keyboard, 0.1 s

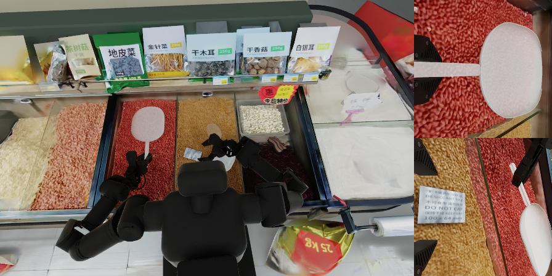R -56 1198 631, -74 65 19, 24 -1 97, 93. L -370 1213 620, 2 61 79, 100 -4 0, 22. Camera 1281, -1 85 52, 100 1 0

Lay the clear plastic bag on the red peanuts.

L> f2 s1 x22
